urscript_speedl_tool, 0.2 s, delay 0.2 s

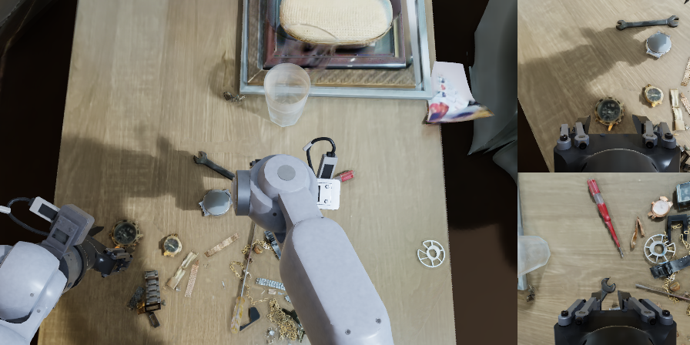R -3 1109 339, -10 95 29, -1 29 -96, 24. L -234 1113 255, 20 90 38, 85 4 -53, 62. Camera 1163, 0 95 32, 100 0 0

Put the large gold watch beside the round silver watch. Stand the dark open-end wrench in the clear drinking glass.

speedl(in_tool([-0.007, -0.022, 0.020, -0.13, -0.10, 0.39]), a=5) # right
rq_move(190) # right
speedl(in_tool([0.012, -0.014, 0.006, -0.06, -0.13, 0.14]), a=5) # left
rq_move(82) # left
